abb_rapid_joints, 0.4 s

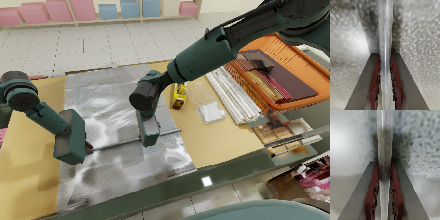R joints 23 107 125 70 140 -36 -35, 503 -43 17, 0 16 -99, -100 -2 0, 9. L joints -22 72 24 -88 74 -61 24, 500 148 18, 0 -18 -98, 100 2 -1, 8. Base. Head -16 52. Camera 206 -17 558, 59 -21 -78, -27 -96 6
T_ROB_R: MoveAbsJ [23.0,106.7,125.0,69.5,140.2,-36.3,-35.4], vmax, fine, tool0;
T_ROB_R: g_MoveTo 8.6;
T_ROB_L: MoveAbsJ [-21.9,72.4,23.5,-88.1,73.9,-61.1,24.3], vmax, fine, tool0;
T_ROB_L: g_MoveTo 8.5;
Set_base [0.0,0.0,0.0];
Set_head [-15.8,51.9];

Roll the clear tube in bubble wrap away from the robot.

T_ROB_R: MoveAbsJ [20.8,106.2,126.1,65.3,139.6,-39.0,-37.3], vmax, fine, tool0;
T_ROB_R: g_MoveTo 0.0;
T_ROB_L: MoveAbsJ [-21.3,73.2,23.5,-83.9,72.3,-61.9,28.0], vmax, fine, tool0;
T_ROB_L: g_MoveTo 0.0;
Set_base [-0.1,0.0,0.0];
Set_head [-15.8,51.8];
